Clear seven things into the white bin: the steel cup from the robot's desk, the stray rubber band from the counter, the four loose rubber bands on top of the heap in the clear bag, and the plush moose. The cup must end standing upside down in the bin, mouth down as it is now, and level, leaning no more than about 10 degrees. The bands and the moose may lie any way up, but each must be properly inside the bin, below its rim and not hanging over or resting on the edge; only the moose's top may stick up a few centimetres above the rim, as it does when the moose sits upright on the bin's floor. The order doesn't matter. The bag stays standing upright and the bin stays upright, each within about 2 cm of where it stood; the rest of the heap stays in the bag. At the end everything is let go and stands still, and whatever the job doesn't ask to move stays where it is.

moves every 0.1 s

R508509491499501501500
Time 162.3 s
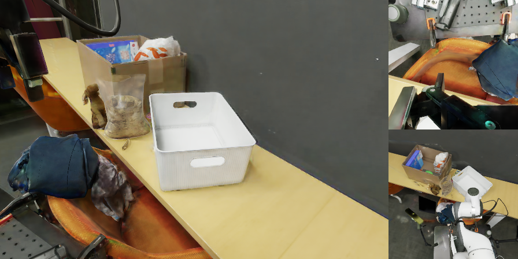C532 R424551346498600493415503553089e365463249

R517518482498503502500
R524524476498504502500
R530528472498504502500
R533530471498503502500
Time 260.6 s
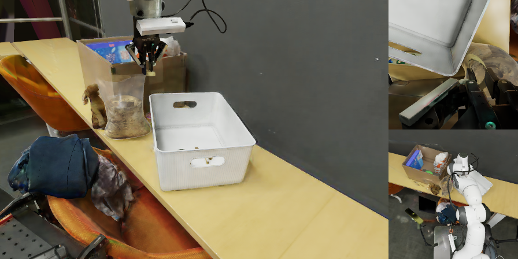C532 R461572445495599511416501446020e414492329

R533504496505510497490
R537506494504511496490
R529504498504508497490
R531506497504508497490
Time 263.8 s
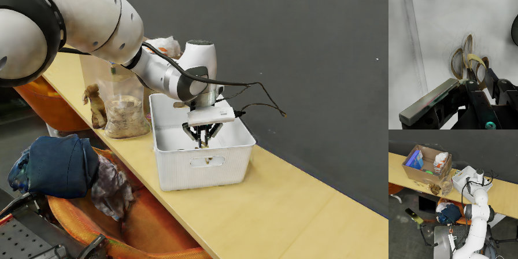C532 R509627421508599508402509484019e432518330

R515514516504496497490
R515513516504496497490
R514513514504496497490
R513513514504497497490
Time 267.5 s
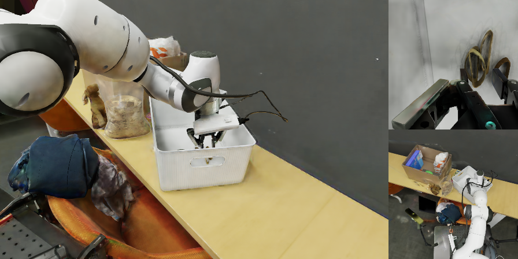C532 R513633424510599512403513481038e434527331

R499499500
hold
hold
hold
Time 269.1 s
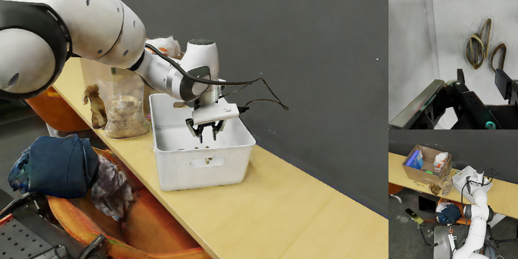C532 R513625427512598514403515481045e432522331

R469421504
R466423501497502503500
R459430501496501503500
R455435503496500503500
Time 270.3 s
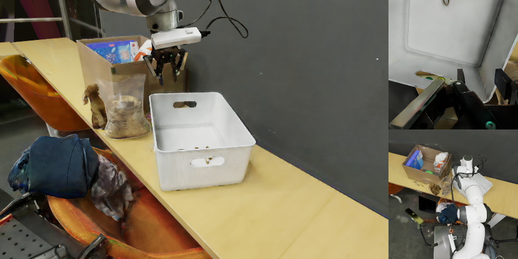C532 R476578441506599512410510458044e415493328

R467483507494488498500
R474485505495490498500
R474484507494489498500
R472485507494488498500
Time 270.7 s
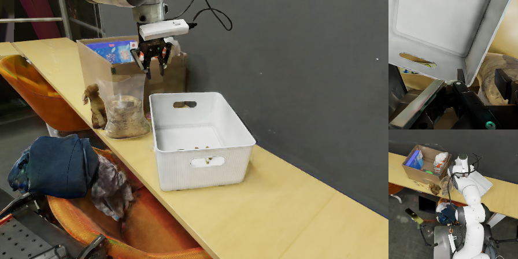C532 R465575445504599511415509448044e412492329

R468484510494487498500
R477487508495490497500
R476488510494489497500
R474489511494487497500
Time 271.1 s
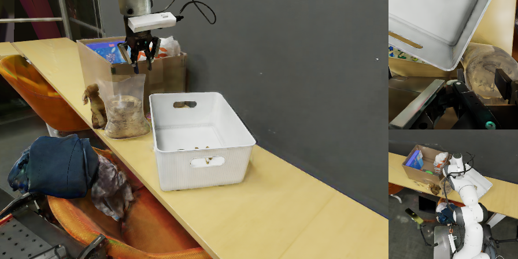C532 R454571448503600509422507438044e409491331

R469489514494485497500
R478492512495488497500
R477495514495488497500
R476499516495488498500
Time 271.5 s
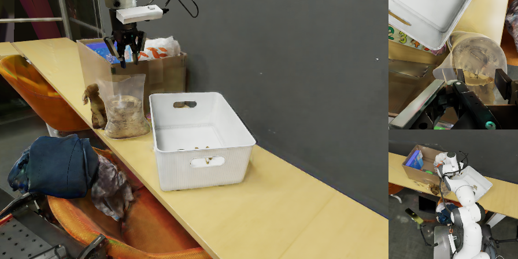C532 R443568451502600506430506429044e406492333

R472501519495486498500
R481502516495490498500
R485514516495491497500
R489524514496493497500
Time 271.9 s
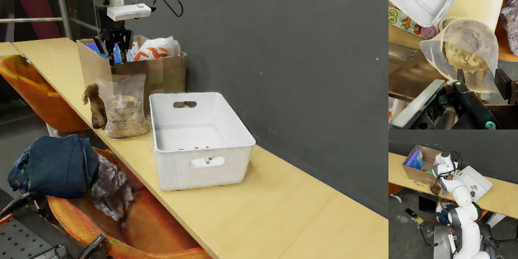C532 R433570455501600504439504421044e403495336

R493529513496493498500
R499532510496496498500
R506529508498498497500
R510525507499499497500
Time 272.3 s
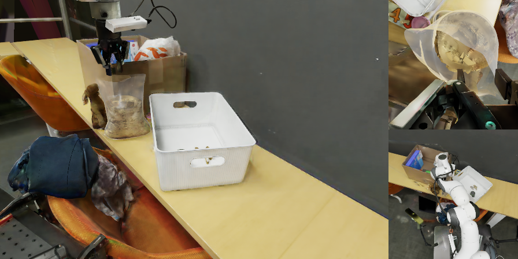C532 R429579456500600500442500419044e403499339

R512517507500499497500
R512514507500499497500
R512513507500499497500
R513512507500500496500
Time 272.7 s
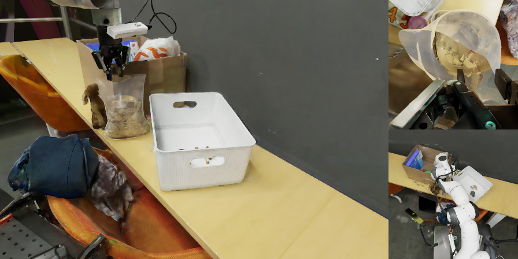C532 R429583456500600500442499418044e403501340

R513513507500500496500
R513513507500500496500
R512513507501500497500
R512512507501500497500
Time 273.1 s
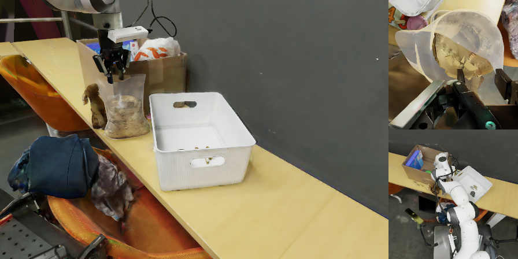C532 R429586457500600499442499418044e403502340

R512509506501500497500
R512506505500500497500
R512504505500500496500
R512503505500500496500
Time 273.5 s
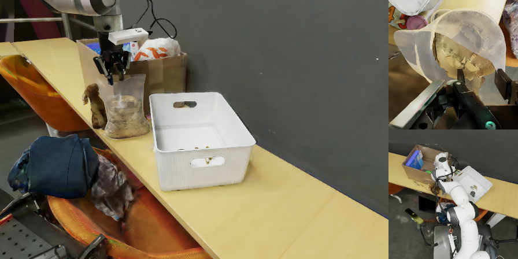C532 R429587457500600499443499418044e403502341

R512503505500500496500
R510503505
R507502505
R504502504
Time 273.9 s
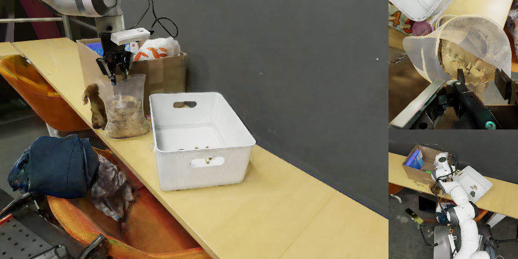C532 R431587457503600499443501418044e403504341

R501500503
hold
R498499500
R497499498
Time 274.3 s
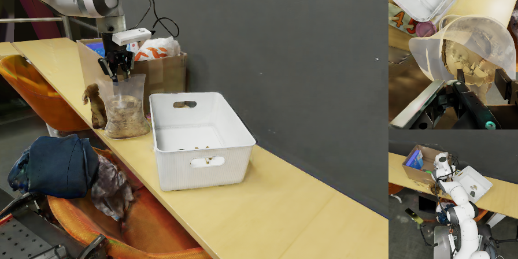C532 R432588459503600500443502418044e404505342

R497499498
R498499497
R498499497
R499500497
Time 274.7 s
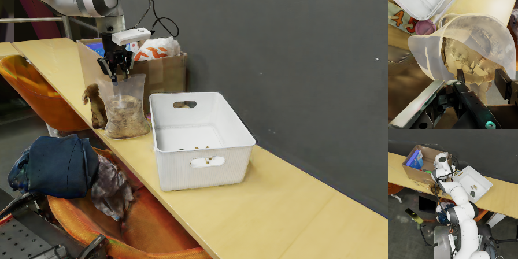C532 R432588459503600500443502418044e404505342

R499500497
R499500497
R500500497
R500499498
hold
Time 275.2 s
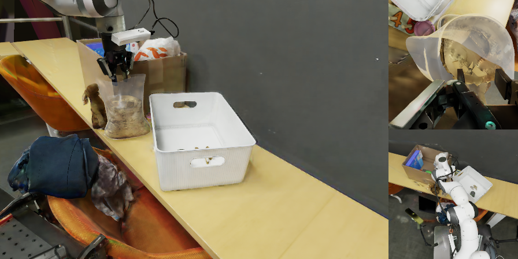C532 R432588458503600500442501418044e404505342

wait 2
R501514498
R501529496500498499500
R501530497
R503537498
R505538498
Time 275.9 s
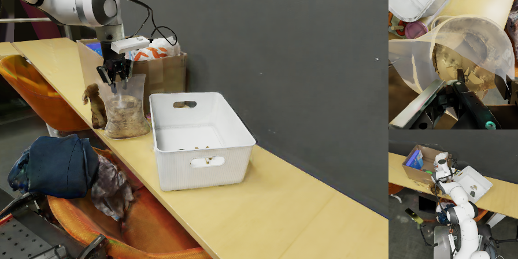C532 R431595456503600497444499417044e404506342

R506529499
R507526499
R507524500503500500500
R506518501503500500500
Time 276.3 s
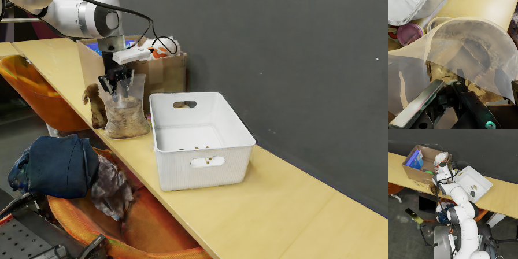C532 R431602455503600497444499417044e405507342

R506514503503500500500
R506510503503500499500
R506507504503500499500
R506506506
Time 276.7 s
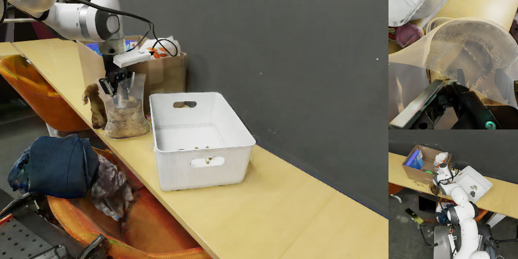C532 R431604455503600497444499417044e405508343

R507505507
R509505512503500500500
R510505515
R510506518
R509506515
R507506514501500501500
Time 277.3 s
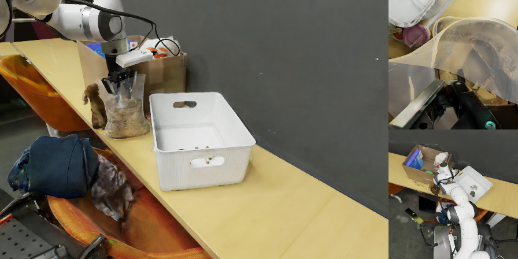C532 R433604457503600499443501418044e405510344

R506505514
R506503515
R505503516
R504504514
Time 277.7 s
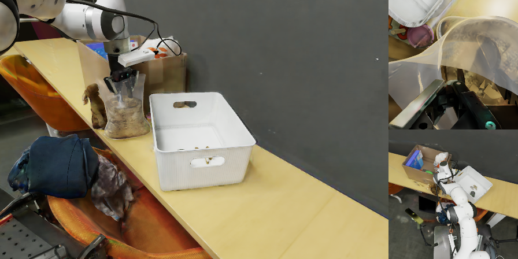C532 R434604459503600498442500418044e405514345

R503504511
R503505508501497501500
R503504506501497501500
R503503505501497501500
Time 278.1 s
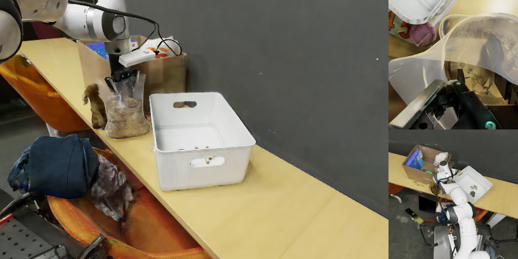C532 R434605461502600499442500419044e405517346

R502503505501497501500
R502503504
R500502503
R499501502
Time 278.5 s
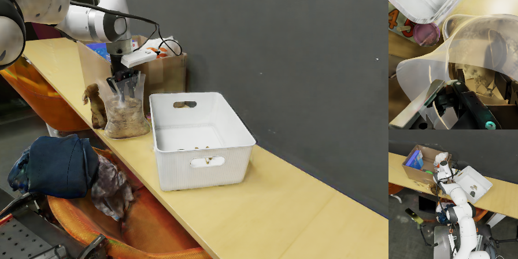C532 R435606462502600499444501417044e405519347

hold
hold
hold
hold
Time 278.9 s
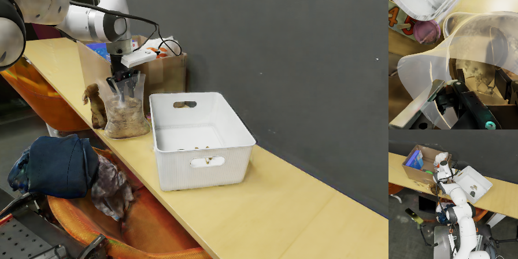C532 R435606462502600500444501417044e405520347

hold
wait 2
R498500493500501500500
R495500487500502500500
R498500484499509500500
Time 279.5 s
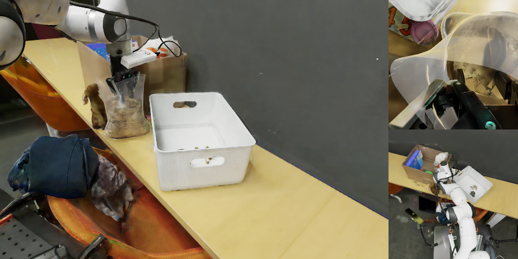C532 R434606461501600499444500417044e405519347

R503498483499517499500
R508497483499521498500
R509497485499521498500
R508497487500519498500
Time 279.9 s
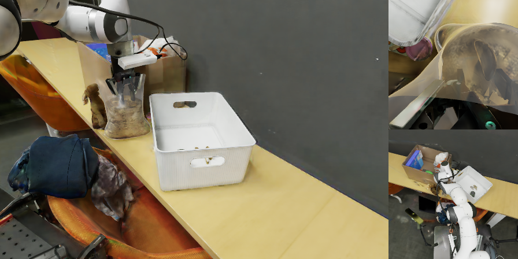C532 R437606458502600497431499428044e405516346

R506497489500518498500
R506497489500518498500
R505497490499518498500
R504497491499515499500
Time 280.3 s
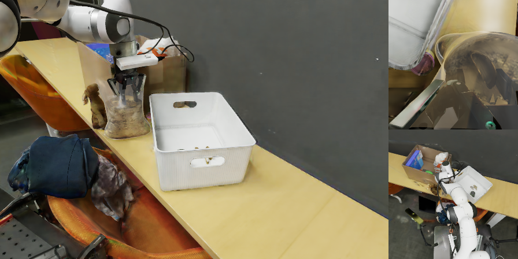C532 R439606456502600496422499438044e406516345

R501497492500510499500
R499497493500507499500
R497497494500505499500
R497497494500504499500
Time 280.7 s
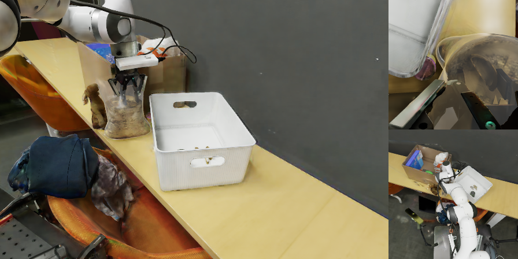C532 R440606456502600495418499443044e406515345

R497497494500503499500
R497497494500503499500
R498498495
R498501495
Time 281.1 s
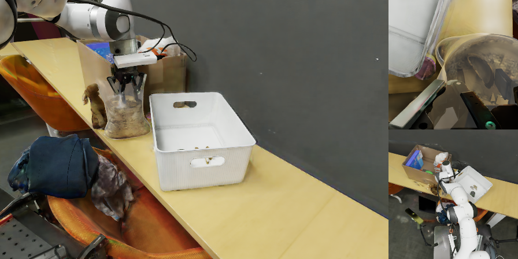C532 R440604455503600496417500445044e406513345

R499505496
R499507497
R500506499
R501503500
